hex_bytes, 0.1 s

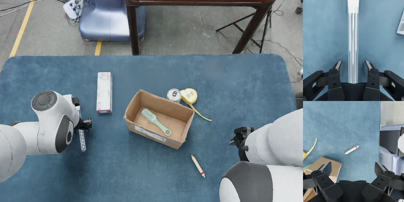R 235 571 64, -1 100 -1, -6 -1 -100, 85. L -296 850 218, -1 100 0, 96 1 27, 43. Camera 873, 1 92 39, 100 -1 0

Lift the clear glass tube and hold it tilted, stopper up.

8008008008008008000048067FD7FE8008018077FC
